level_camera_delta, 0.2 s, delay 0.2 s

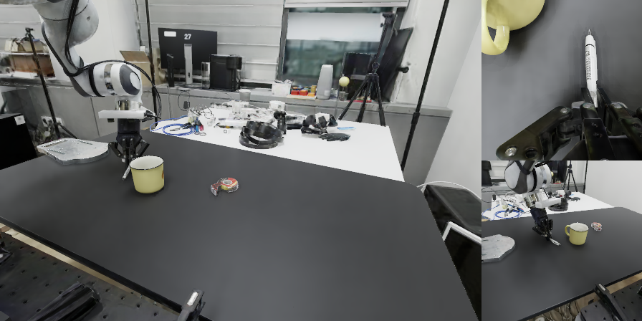R -371 388 767, 6 88 -46, -99 1 -12, 10. Camera 405, 1 42 91, 100 -3 0

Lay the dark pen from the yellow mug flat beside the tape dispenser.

R499500500500500501530
